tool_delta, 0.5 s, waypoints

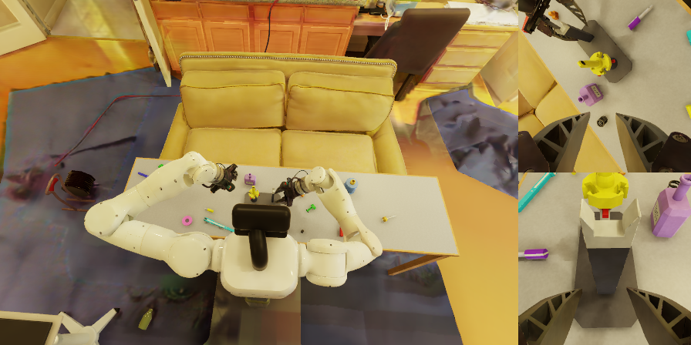R 92 1231 541, -64 77 3, 6 1 100, 44. L -123 1041 531, 31 92 26, -67 40 -62, 27. Camera 1500, 0 87 49, 100 0 0

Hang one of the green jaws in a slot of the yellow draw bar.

R500501500500500500501 L475535487508507422501
